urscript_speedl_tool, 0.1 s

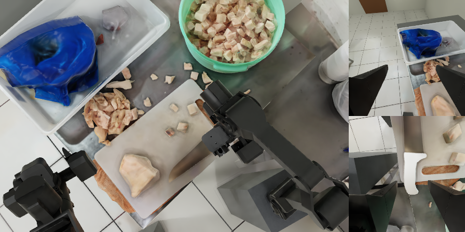R 149 1075 141, 2 100 -3, -57 3 82, 54. L -279 886 49, -38 65 66, 86 0 50, 86. Camera 1226, 0 99 17, 100 0 0

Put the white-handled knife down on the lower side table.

speedl(in_tool([0.007, -0.005, 0.037, 0.02, 0.02, -0.15]), a=5) # right
rq_move(91) # right
speedl(in_tool([0.000, 0.000, 0.000, 0.00, 0.00, 0.00]), a=5) # left
rq_move(0) # left
